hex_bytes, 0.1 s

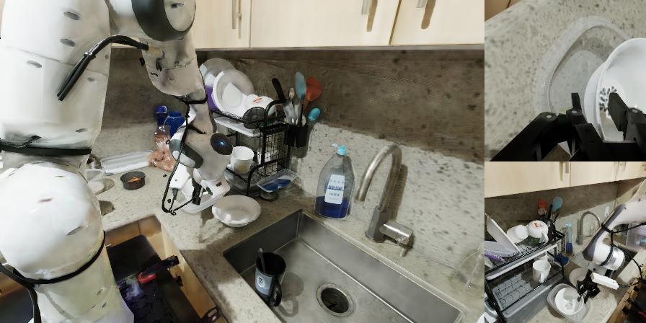R -174 502 762, -36 82 45, 8 -46 89, 35. Camera 562, 1 41 91, 100 -2 0

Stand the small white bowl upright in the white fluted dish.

8058057F88008008009A6
